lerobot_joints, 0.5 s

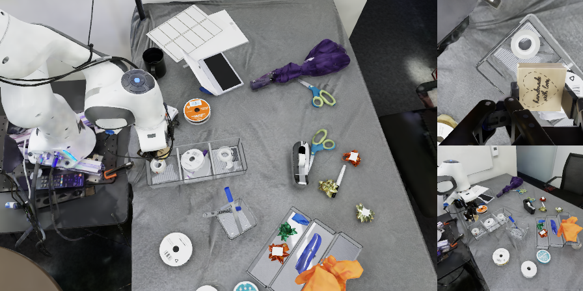R joints 16 -22 -41 -169 -30 148 40, 306 -98 149, 0 -1 -100, 63 78 -1, 49. Camera 453 -558 1071, 3 45 -89, 100 -7 0
{"j1.pos": 16.1, "j2.pos": -22.3, "j3.pos": -41.1, "j4.pos": -168.7, "j5.pos": -29.7, "j6.pos": 148.3, "j7.pos": 40.1, "grip.pos": 56}

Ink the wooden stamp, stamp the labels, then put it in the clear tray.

{"j1.pos": 25.8, "j2.pos": -5.9, "j3.pos": -48.9, "j4.pos": -170.3, "j5.pos": -20.3, "j6.pos": 165.9, "j7.pos": 34.0, "grip.pos": 32}
